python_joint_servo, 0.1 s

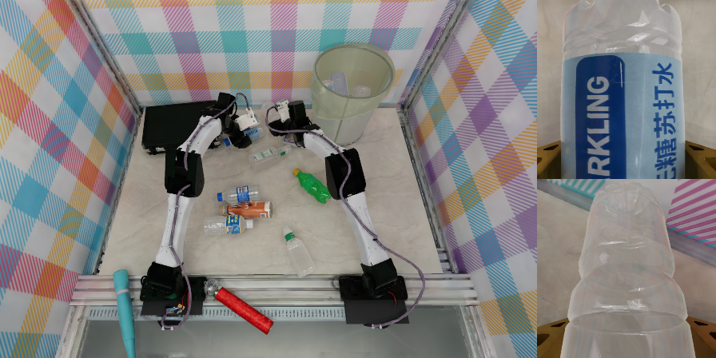R joints 21 157 129 -7 -9 -7, 651 -31 28, 70 43 -57, 53 -85 1, 61. L joints -15 150 135 -47 16 48, 582 108 32, 36 -38 -85, -88 -43 -18, 61. Camera -159 -1 970, 50 1 -87, 0 -100 -2
right.servo_j([0.364, 2.733, 2.260, -0.131, -0.160, -0.119])
right.gripper.move(0.061)
left.servo_j([-0.253, 2.625, 2.357, -0.813, 0.282, 0.842])
left.gripper.move(0.061)

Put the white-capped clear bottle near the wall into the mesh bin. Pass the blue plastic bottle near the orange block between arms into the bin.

right.servo_j([0.367, 2.682, 2.254, -0.143, -0.159, -0.118])
right.gripper.move(0.038)
left.servo_j([-0.253, 2.633, 2.371, -0.831, 0.278, 0.847])
left.gripper.move(0.037)
